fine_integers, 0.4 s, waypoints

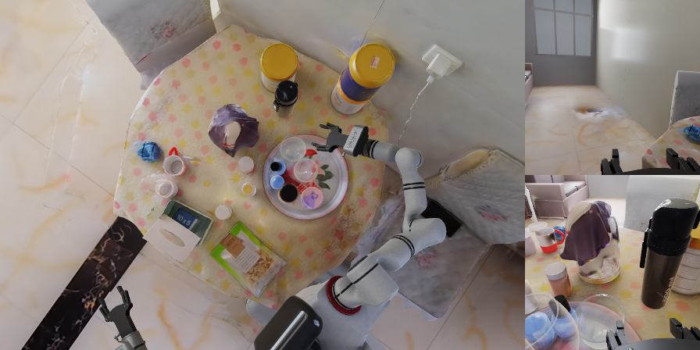R 317 -516 150, 77 21 -61, 26 -97 0, 62. L 515 320 213, 92 -28 -28, -28 -96 5, 63. Camera 305 -203 1534, 6 -6 -100, -78 -63 -1
31723,-51610,14992,-26932,-3502,-13276,6241,51506,31969,21334,23432,-2861,17398,6280

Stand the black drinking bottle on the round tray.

41579,-53637,17051,-27887,924,-15182,6280,51506,31969,21334,23432,-2861,17398,6280
